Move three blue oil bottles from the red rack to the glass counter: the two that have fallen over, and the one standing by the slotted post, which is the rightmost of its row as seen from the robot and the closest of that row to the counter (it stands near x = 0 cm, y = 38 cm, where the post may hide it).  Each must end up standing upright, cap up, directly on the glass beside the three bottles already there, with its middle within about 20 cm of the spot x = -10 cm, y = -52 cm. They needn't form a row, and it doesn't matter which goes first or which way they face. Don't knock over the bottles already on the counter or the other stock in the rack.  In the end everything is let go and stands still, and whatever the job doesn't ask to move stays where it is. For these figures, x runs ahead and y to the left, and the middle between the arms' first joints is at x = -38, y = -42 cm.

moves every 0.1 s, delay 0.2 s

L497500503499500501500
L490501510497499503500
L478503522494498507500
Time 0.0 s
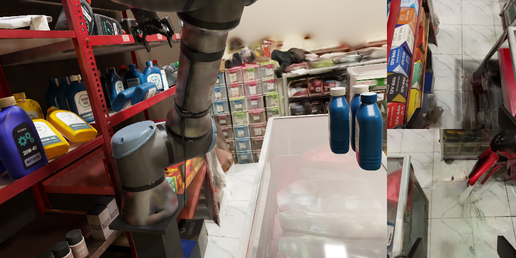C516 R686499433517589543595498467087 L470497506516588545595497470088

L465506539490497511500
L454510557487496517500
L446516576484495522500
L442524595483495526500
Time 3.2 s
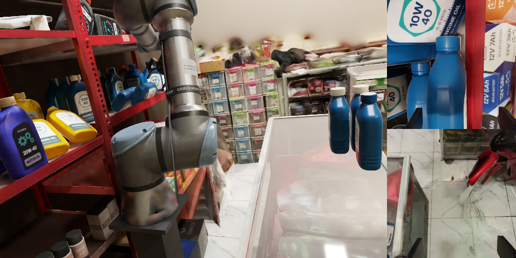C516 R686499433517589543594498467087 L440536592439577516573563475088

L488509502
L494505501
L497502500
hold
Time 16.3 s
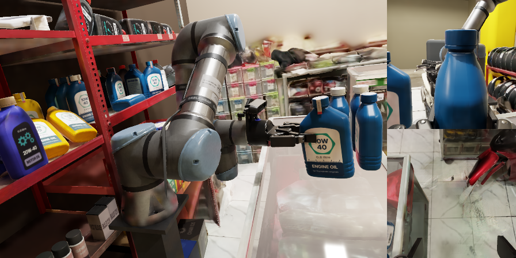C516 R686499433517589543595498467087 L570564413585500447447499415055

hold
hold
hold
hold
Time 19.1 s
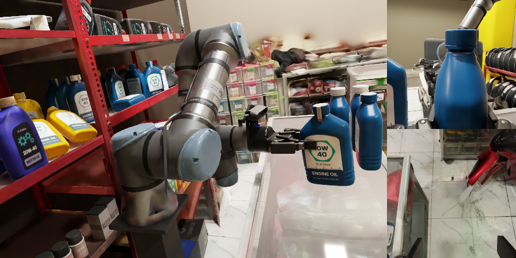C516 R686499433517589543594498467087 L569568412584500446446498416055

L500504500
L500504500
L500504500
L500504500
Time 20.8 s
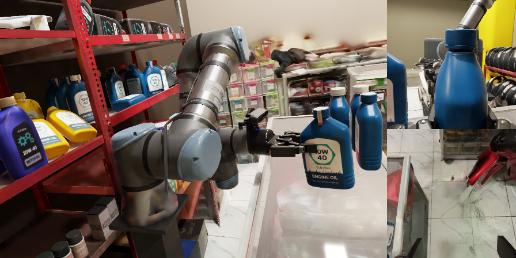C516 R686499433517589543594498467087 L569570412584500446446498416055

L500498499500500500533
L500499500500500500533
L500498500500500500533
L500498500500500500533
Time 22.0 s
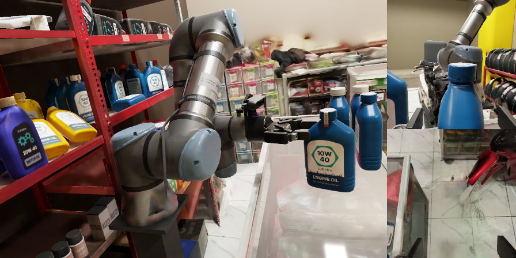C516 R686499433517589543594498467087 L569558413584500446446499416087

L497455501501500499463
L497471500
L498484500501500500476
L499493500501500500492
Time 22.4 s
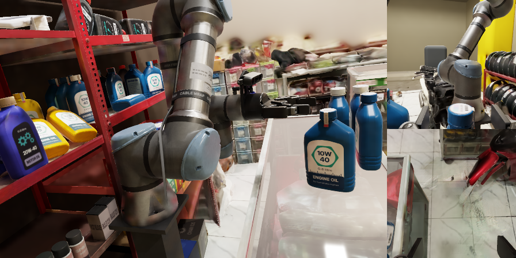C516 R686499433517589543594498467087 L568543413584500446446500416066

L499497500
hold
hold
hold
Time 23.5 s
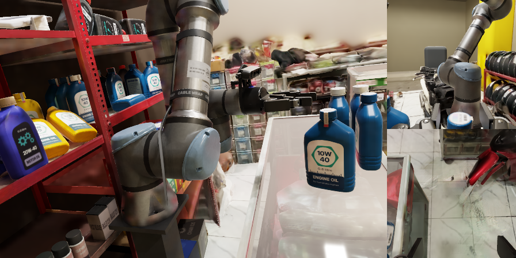C516 R686499433517589543594498467087 L568540413584500446446500416050

L521490586500474500500
L521488612500467500500
L517486638500460501500
L511488613500468501500
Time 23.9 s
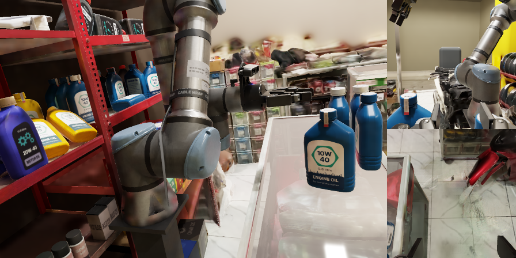C516 R686499433517589543594498467087 L572539426591500458458500409050

L502487629500464501500
L489486646500459502500
L487489619500467502500
L473488639500460503500
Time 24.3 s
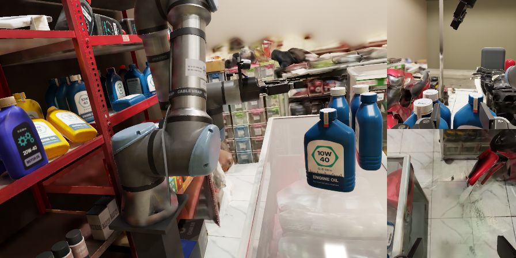C516 R686499433517589543594498467087 L575536456599500486486499401050

L476491603500470503500
L459489626500463504500
L438488645500457505500
L445490619500464505500
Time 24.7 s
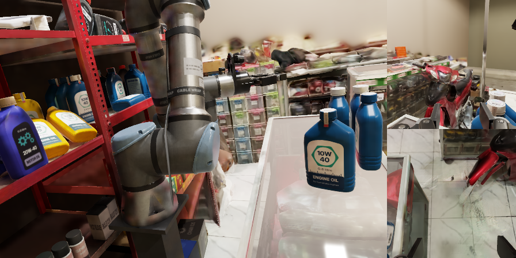C516 R686499433517589543594498467087 L570533487599503517517499401050

L423489633500458506500
L439492596500469505500
L417490609499463506500
L434492581499472505500
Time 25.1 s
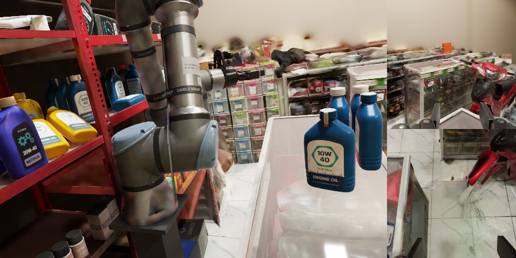C516 R686499433517589543594498467087 L556531518588506547547500412050

L409490594499464506500
L386489600498459508500
L404491580498466507500
L385489580498462508500
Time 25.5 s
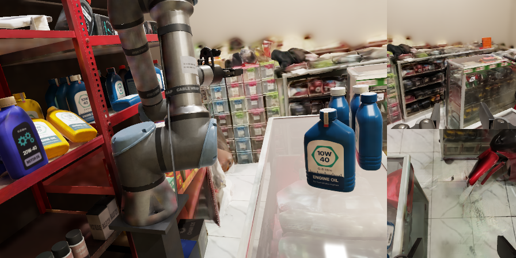C516 R686499433517589543594498467087 L537529541571511569570502428050

L414492555498472506500
L397490555497468507500
L385489551497466508500
L406491539497472506500
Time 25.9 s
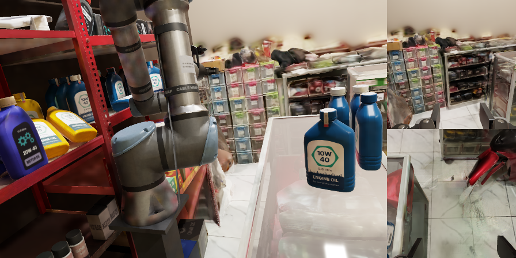C516 R686499433517589543594498467087 L512527560547516587588506452050

L398490535497471507500
L399489528497472507500
L401489523496473507500
L411490516497476506500
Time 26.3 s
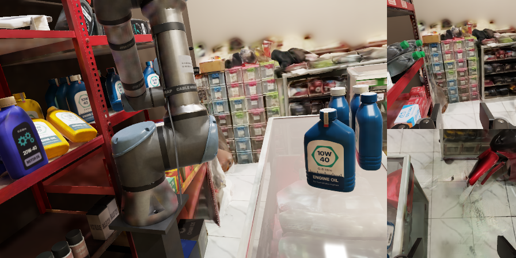C516 R686499433517589543594498467087 L488524570523520595596510475050

L432492510497481505500
L455495505498488503500
L474497503499493502500
L486498501499496501500
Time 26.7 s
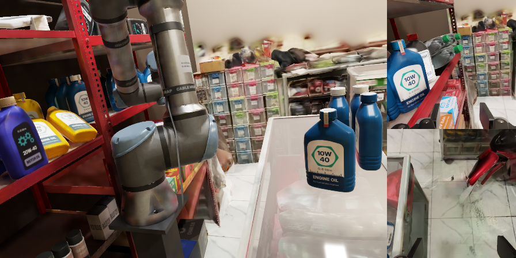C516 R686499433517589543594498467087 L466522575502523597599515495050

L493499501
L497499500
hold
hold
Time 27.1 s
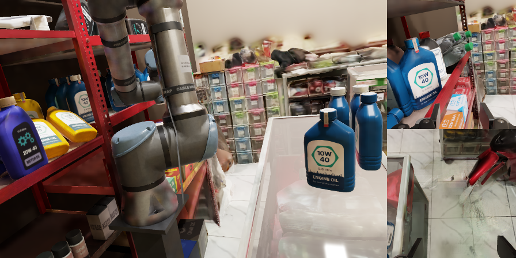C516 R686499433517589543594498467087 L462522575497524597599516499050

hold
hold
hold
hold
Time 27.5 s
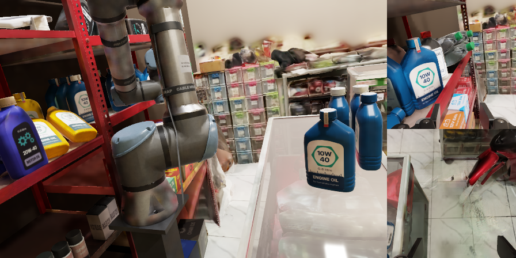C516 R686499433517589543594498467087 L461521575497524597599516500050

L499501502
L494504508498499502500
L487509517494497504500
L478516527490495506500
L469522537485493509500
L462527544481492512500
L457531548477491514500
L453533549473491517500
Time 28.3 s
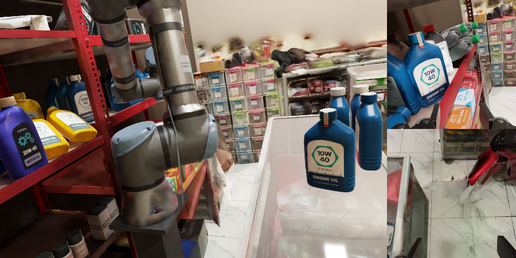C516 R686499433517589543594498467087 L457524581492531595598521502050

L451534547470491519500
L450533543468492521500
L451531538466493522500
L452527531465494523500
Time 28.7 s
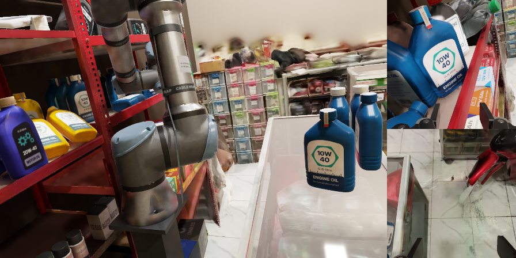C516 R686499433517589543594498467087 L446531592480548585594534503050

L455523525464496523500
L459518518465498522500
L463513512466499520500
L468508508469500518500
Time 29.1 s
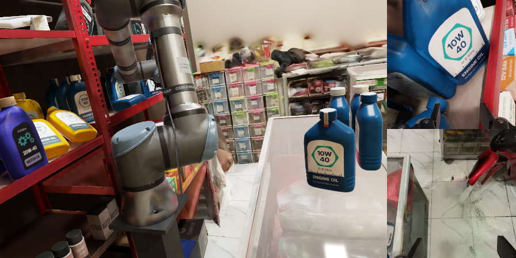C516 R686499433517589543595498467087 L434538601465565567586551496050

L474504504473501516500
L479502502478501513500
L485501501484501510500
L490501500489501506500
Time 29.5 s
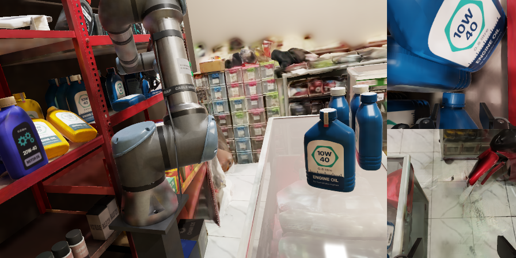C516 R686499433517589543595498467087 L426540603454574549578560482050

L494502500494500503500
L497502500496500502500
L499502500
L499502500
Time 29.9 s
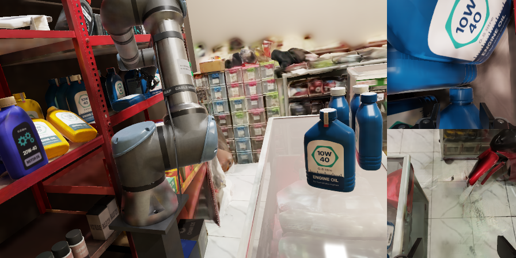C516 R686499433517589543595498467087 L423540603449576541573563474050

L500502500
L500502500
hold
hold
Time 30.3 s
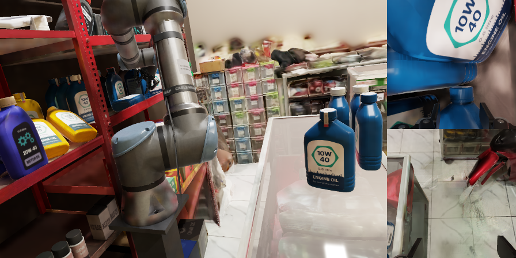C516 R686499433517589543595498467087 L423540603449576540573563473050

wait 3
L494510506500499498500
L484529515499498495500
L478539520499497494500
L480534518499497495500
L486524513499498496500
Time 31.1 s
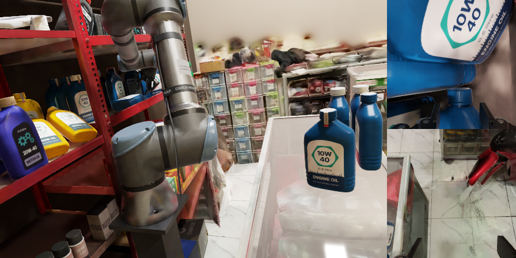C516 R686499433517589543595498467087 L422542604449577539574562473050

L491514507
L495507504
L497503502
L498501501
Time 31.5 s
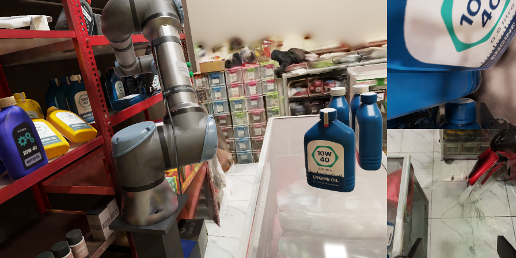C516 R686499433517589543595498467087 L418550608452579538577559475050

hold
hold
hold
hold
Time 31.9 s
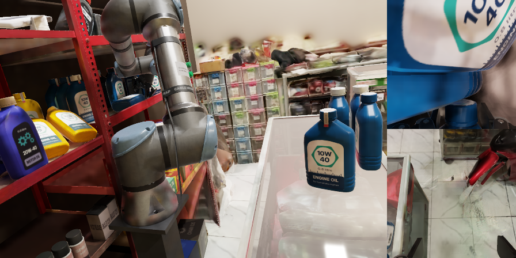C516 R686499433517589543595498467087 L417550608452579537577558475050

hold
L501500500500500501460
L501500500500500500460
L501500500500500500460
hold
L501500500500500500463
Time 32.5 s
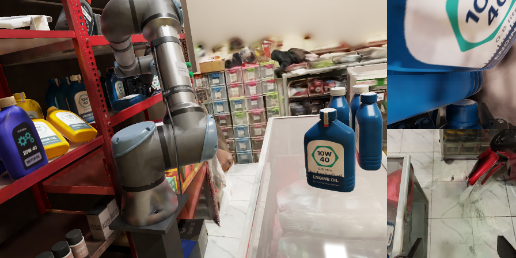C516 R686499433517589543595498467087 L417550608452579537577558475044

L501500500500500500463
L500500500500500500463
hold
hold
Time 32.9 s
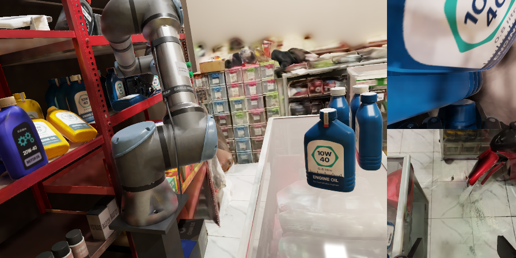C516 R686499433517589543595498467087 L417550608452579537577558475037

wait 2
L499490496506498506490
L497479492511497511490
L496469488517494516490
L496460486521493519490
L495456484523491520490
L495453483525490520490
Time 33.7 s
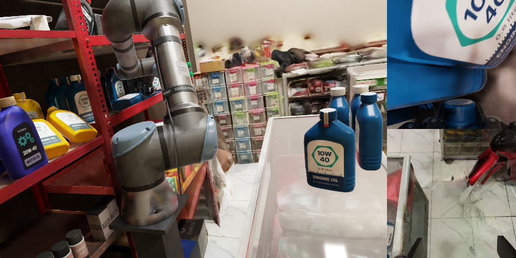C516 R686499433517589543594498467087 L417547607446573542573566481037

L495452481526488518490
L495451480526487516490
L494453479527487514490
L494455479528488512490
